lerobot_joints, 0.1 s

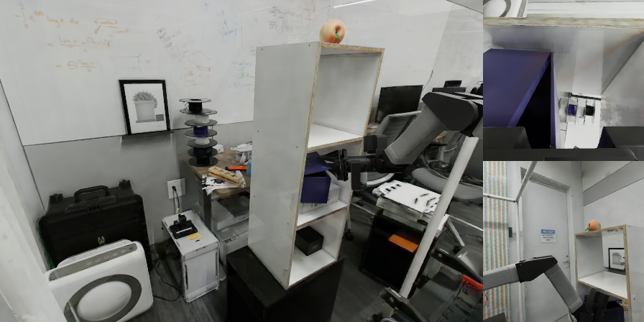R joints -23 169 110 37 -60 -112, 639 -129 -86, 76 62 -19, 13 15 98, 24. Camera 88 553 239, 79 -48 -38, -51 -86 3
{"j1.pos": -22.6, "j2.pos": 169.1, "j3.pos": 109.5, "j4.pos": 36.8, "j5.pos": -60.2, "j6.pos": -112.1, "grip.pos": 33}

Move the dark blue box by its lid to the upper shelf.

{"j1.pos": -22.2, "j2.pos": 170.3, "j3.pos": 110.5, "j4.pos": 37.8, "j5.pos": -59.3, "j6.pos": -111.7, "grip.pos": 33}
